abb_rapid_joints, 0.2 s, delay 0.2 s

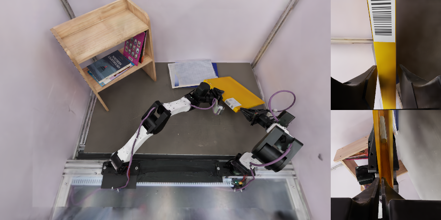R joints -46 79 32 -3 -69 61, 289 -358 140, 83 49 -29, -40 15 -90, 3. L joints -50 148 117 13 29 82, 416 -275 99, 15 -95 -28, -34 21 -92, 30. Camera -153 45 938, 48 2 -88, 1 -100 -2
T_ROB_R: MoveAbsJ [-45.6,79.4,32.4,-2.7,-68.6,60.9], vmax, fine, tool0;
T_ROB_R: g_MoveTo 2.5;
T_ROB_L: MoveAbsJ [-50.2,148.1,117.2,13.1,29.2,81.5], vmax, fine, tool0;
T_ROB_L: g_MoveTo 30.0;

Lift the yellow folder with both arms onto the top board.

T_ROB_R: MoveAbsJ [-45.7,79.4,32.4,-2.7,-68.6,61.4], vmax, fine, tool0;
T_ROB_R: g_MoveTo 0.0;
T_ROB_L: MoveAbsJ [-50.1,148.1,115.5,17.2,29.3,81.3], vmax, fine, tool0;
T_ROB_L: g_MoveTo 0.0;
